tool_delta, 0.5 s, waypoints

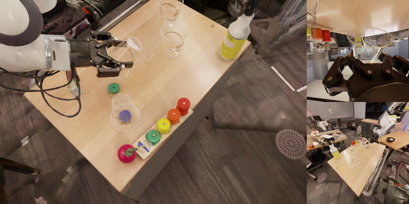R -68 478 401, 89 35 28, -27 -8 96, 72. Camera 601, 1 89 45, 100 -1 0

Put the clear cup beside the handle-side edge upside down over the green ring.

R525477520504501493499
